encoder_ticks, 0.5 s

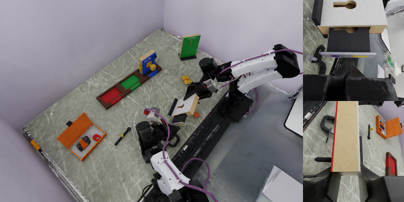R joints 27 58 18 9 -66 -69, 157 -65 136, -9 97 -21, 75 21 63, 30. L joints -22 53 15 2 64 -22, 113 86 130, 1 -97 -24, -58 -20 79, 0. Camera -47 446 939, 36 -41 -84, -75 -67 0
2353,2712,2251,2146,1302,1261,30,1802,2651,2223,2076,2778,1793,0

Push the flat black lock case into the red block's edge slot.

2352,2712,2251,2142,1307,1260,0,1710,2743,2248,2232,2665,1697,0
